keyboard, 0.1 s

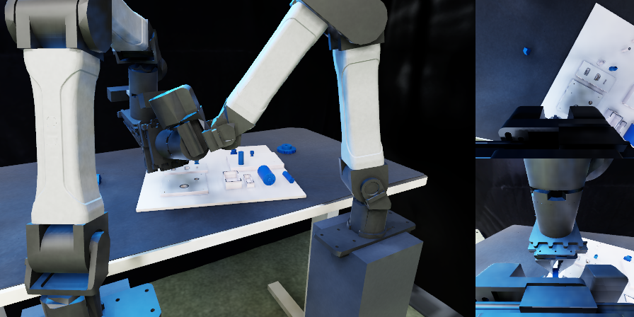R -180 249 641, -60 24 76, 79 1 62, 36. L -193 247 662, -15 97 19, 79 0 61, 9. Camera 344, 0 35 94, 100 1 0

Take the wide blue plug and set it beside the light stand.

R> d12 f1 s5 e1 z21 L> a11 w8 e2 x9
